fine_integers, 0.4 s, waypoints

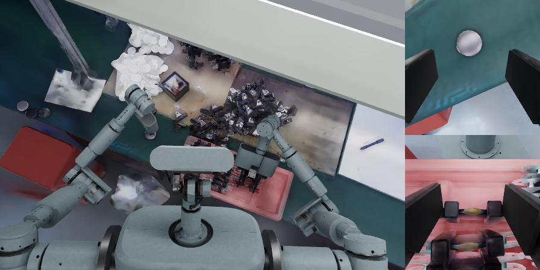R 276 -204 57, -61 20 -77, 33 94 -1, 59. L 505 208 112, 0 0 -100, -77 -64 0, 66. Camera 44 -17 1339, 33 0 -94, 2 -100 1
27602,-20372,5718,-4115,-24138,-1360,5856,50531,20756,11211,-28408,13394,-35,6638

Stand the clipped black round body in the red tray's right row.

27553,-20407,5680,-4152,-24126,-1328,7356,50023,21004,10466,-28802,12530,9,6638
